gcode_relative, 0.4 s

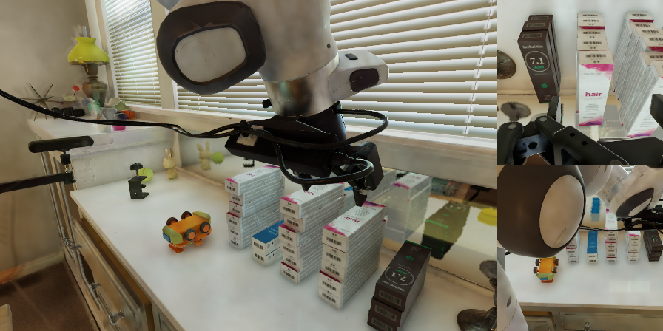R 578 -253 220, 47 2 -88, -6 100 0, 87. Camera 215 -469 388, 63 72 -28, 75 -66 -2

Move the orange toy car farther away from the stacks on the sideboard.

G91 G1 X0.1 Y0.7 Z0.2 A0.0 B0.0 C0.0 S87.6
